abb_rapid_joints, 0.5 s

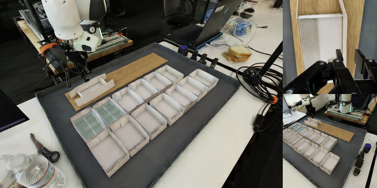R joints -16 11 -13 -142 0 146 -119, 382 -226 67, -13 1 -99, -99 -2 13, 26. Camera 919 -362 469, -52 47 -72, 66 75 1
MoveAbsJ [-15.7,11.2,-13.3,-141.7,-0.2,146.2,-119.1], vmax, fine, tool0;
g_MoveTo 25.9;

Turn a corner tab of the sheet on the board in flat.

MoveAbsJ [-15.0,16.9,-16.9,-133.5,9.0,148.7,-84.4], vmax, fine, tool0;
g_MoveTo 68.6;
